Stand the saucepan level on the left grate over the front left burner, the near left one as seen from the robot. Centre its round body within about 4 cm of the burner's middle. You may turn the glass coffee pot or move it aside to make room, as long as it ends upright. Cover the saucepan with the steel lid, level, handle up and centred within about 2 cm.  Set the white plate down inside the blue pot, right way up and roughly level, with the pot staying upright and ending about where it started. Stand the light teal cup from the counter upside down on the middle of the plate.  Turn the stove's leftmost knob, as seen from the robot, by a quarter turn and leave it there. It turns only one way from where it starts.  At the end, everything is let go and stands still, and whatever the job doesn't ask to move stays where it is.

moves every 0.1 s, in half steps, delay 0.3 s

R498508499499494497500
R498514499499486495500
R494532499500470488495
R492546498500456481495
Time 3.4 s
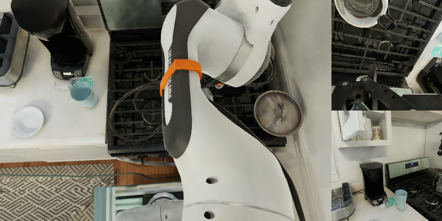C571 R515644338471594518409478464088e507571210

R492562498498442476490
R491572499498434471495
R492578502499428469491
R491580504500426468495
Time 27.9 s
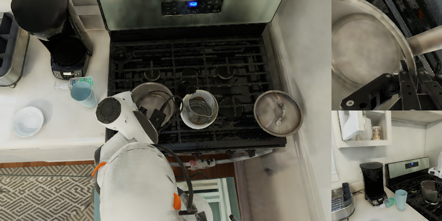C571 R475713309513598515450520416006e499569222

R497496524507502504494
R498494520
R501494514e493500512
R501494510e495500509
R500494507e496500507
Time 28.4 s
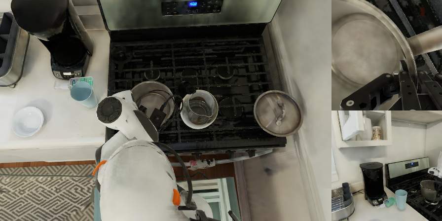C571 R474713311512598517449520417006e499568223

R500494504e497500505
R498494503e497500505
R499494502e495500504
R499494502e496500502
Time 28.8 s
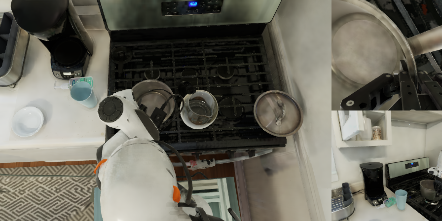C571 R475713312511598518448521417006e498568224

R499494502501500498534
R499494502500500500534
R498496499500500500532
R505508484497500498523
R507516476494500499514
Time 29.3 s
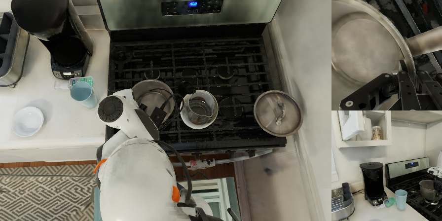C571 R474712314511598519448522417013e498568224

R507516476494500499505
R507514481
R504508489
R503504495
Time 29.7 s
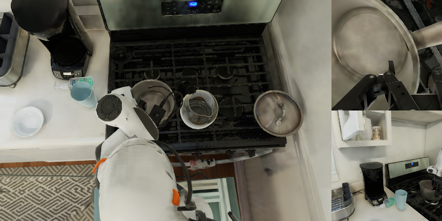C571 R474711314511597520449522417041e498568223

hold
hold
hold
hold
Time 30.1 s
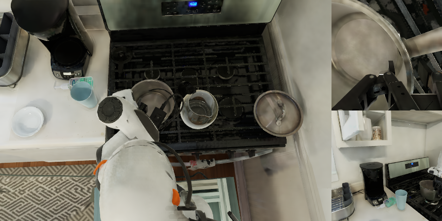C571 R475712313511598518449522417041e498568223

R497476498
R492454493
R486402485
R480356479
R487322474503500502500
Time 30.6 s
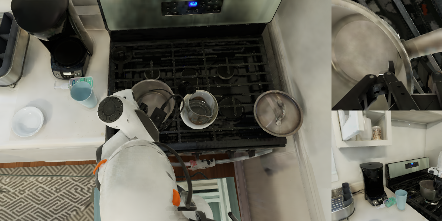C571 R475712312511598517448521417041e499569221

R499306469505502503500
R555336474504514505500
R602374481503524506500
R646428493499534509500
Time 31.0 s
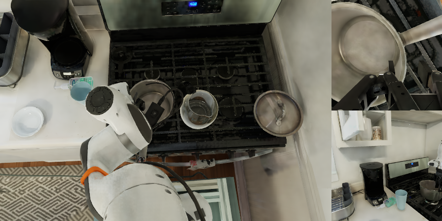C571 R474695310513598515447520418041e506572206

R674466505498538508500
R687488513497542505500
R693496519496542502500
R694498522496542500500
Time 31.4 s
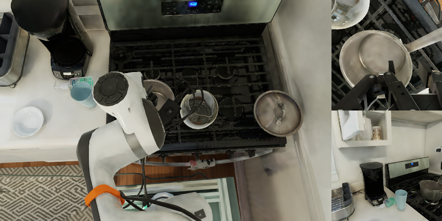C571 R487676307511598514436517425041e513581187

R695496525494542499500
R697498528491542499500
R700498530491542499500
R704500532491542499500
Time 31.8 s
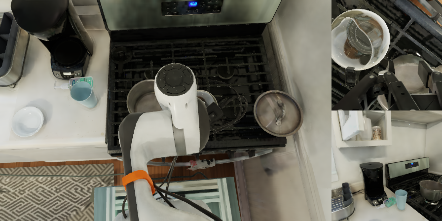C571 R514676308508599510420513442041e508581185

R707502534494542499500
R708504537494542499506
R710506538494542499506
R707506539495544501509
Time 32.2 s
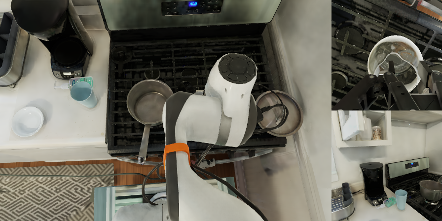C571 R541675309506600506408507461041e506576194

R709506540495544501500
R711508541493544500505
R713510540493542500500
R705534538492540498500
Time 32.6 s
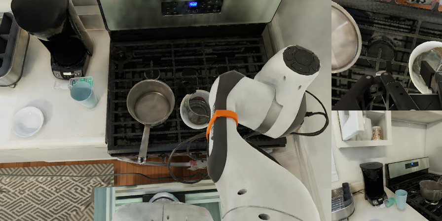C571 R568675311502600504402503483048e509571210

R697556536489536498500
R649576528487524495500
R608586522485514494500
R563566519488506493500
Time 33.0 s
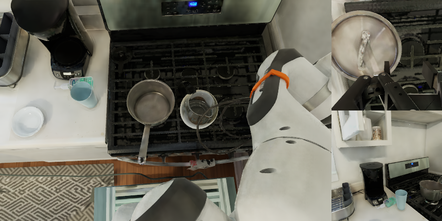C571 R595676314498600506400498506052e512570233

R541540517492502493500
R530514516497500494500
R525500513500498493500
R522496511501498494500
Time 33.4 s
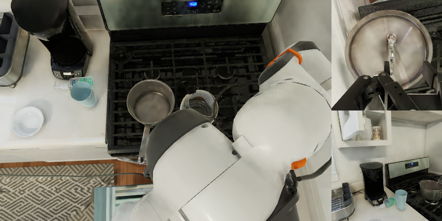C571 R608687315498600500401498515052e515575254

R520498509
R517500507
R511504504
R507506504
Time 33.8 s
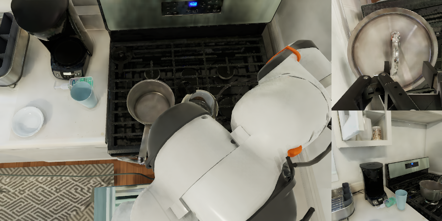C571 R610687316499600500401499515052e516576257

R503506502
hold
hold
hold
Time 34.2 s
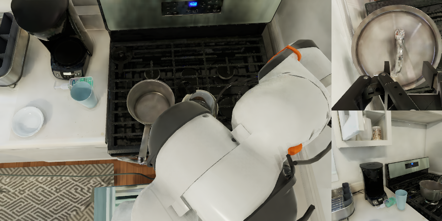C571 R611687317500600500401500514052e516576257

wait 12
R501510503
R504524505
R506544506
R510566506
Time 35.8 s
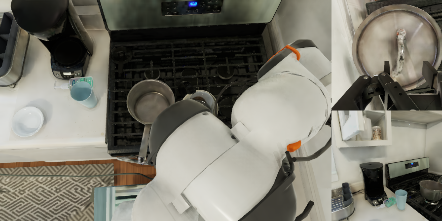C571 R611687317501600500401501514052e516577258

R510570503
R509568501
R507548500
R507530500
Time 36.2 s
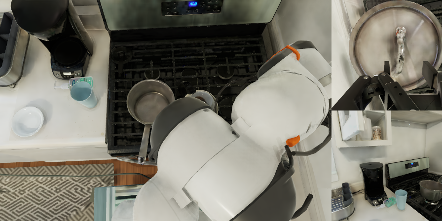C571 R611691318500600502401499514052e517578260

R505516499
R505510499
R505508499
R504508500
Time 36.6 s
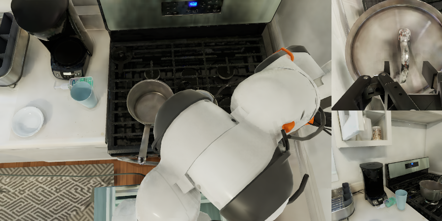C571 R612697318500600500401500514052e518580264

R503508499
R500508500
R500506500
hold
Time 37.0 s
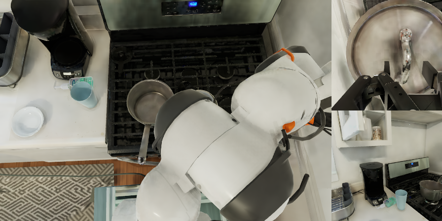C571 R612698318500600500401500514052e518580264

hold
hold
hold
hold
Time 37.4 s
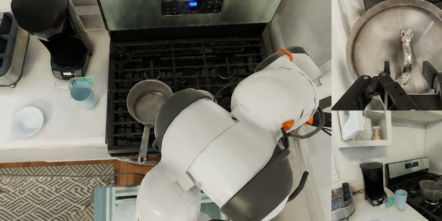C571 R612699318501600500401501514052e518581265

R500498500500502500460
R500498500500502500460
R500498500500500500460
R500498500500500500461
R500498500500500500470
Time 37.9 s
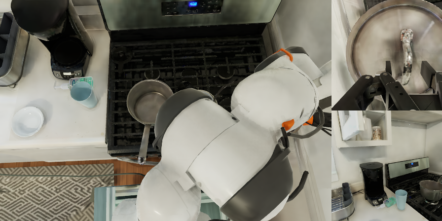C571 R612699318501600500401501514044e518581265

R500498500500500500480
R498498499500500500487
R498498499500500500487
R498498499500500500487
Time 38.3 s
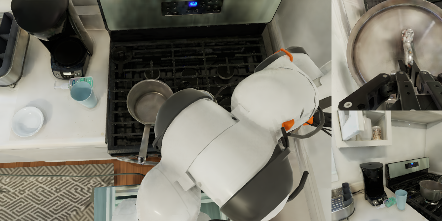C571 R612699318501600500401501514013e518580265

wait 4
R498478499
R498456499
R481416500
R464378502
R425354505
R393346509
R360362508
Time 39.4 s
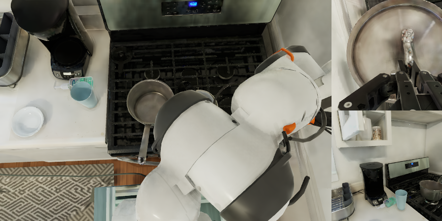C571 R612695318501600500401501514013e517579262

R339382505
R322416502502498504490
R314442499
R311466497501494503490
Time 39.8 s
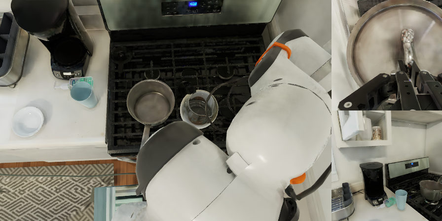C571 R600675321502600499401502513013e513572246

R311482497
R315490498498494499490
R320492498498494499490
R323492497498494499490
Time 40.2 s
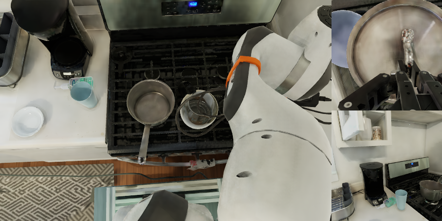C571 R570666325500600501401500510013e509569225

R326492495498494499490
R330492497498494496490
R330492497
R329492499497496498490
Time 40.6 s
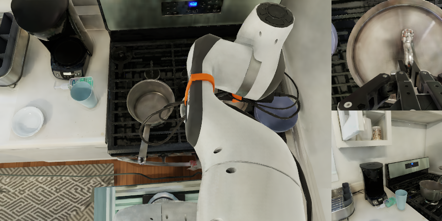C571 R545667327499600501400499506013e508570216

R327492502497496501490
R329496503497496501490
R330500504497496501490
R351532505
